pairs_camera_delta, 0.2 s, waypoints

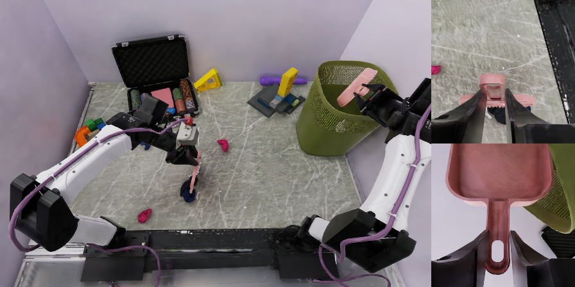R 419 -146 674, 11 -47 87, -54 71 45, 26. L -59 47 726, 86 38 34, -16 83 -53, 22. Camera 858, 2 -52 -86

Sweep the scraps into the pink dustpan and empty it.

R: position x=+0 y=+0 z=+0 rotation rx=+0.0 ry=+0.0 rz=+0.1 grip=-26 | L: position x=-39 y=-10 z=-12 rotation rx=+0.6 ry=-0.4 rz=-0.8 grip=-22
